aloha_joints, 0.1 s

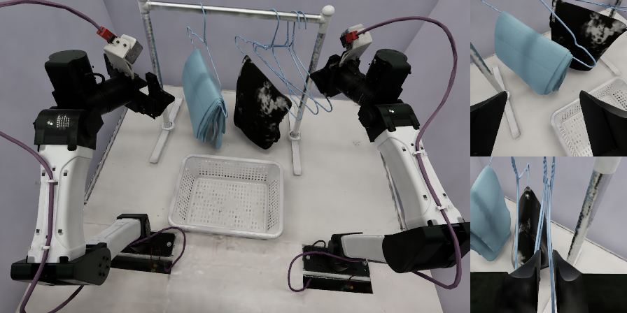R joints 11 73 81 -15 -22 -6, 387 -169 410, 83 54 -12, 55 -83 5, 14. L joints 5 56 83 -43 34 8, 270 236 418, 85 -48 -23, -49 -87 1, 90. Camera -191 10 846, 55 3 -83, 9 -100 2
[0.092, 0.970, 1.440, -0.745, 0.593, 0.147, 0.99, 0.190, 1.273, 1.414, -0.263, -0.388, -0.100, 0.15]

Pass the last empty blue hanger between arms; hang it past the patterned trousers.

[0.092, 0.970, 1.440, -0.745, 0.593, 0.147, 1.00, 0.205, 1.227, 1.407, -0.336, -0.338, -0.064, 0.14]
